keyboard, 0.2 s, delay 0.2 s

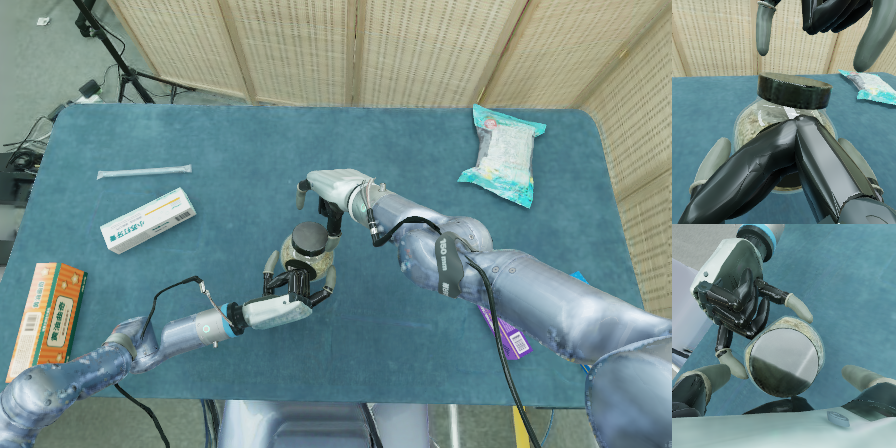R -36 620 227, -40 79 -45, -51 21 83, 88, tips -11 80 128, -25 156 134, -25 77 86, -40 78 73, -56 70 69. L -58 690 182, 31 35 88, 95 -12 -29, 94, tips 11 69 133, 25 152 141, 32 71 98, 44 75 81, 57 70 67. Camera 850, 0 94 35, 100 0 0

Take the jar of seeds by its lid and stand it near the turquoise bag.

R> a2 f6 s2 x37 thumb 2 7 -4 index 0 -9 2 L> x44
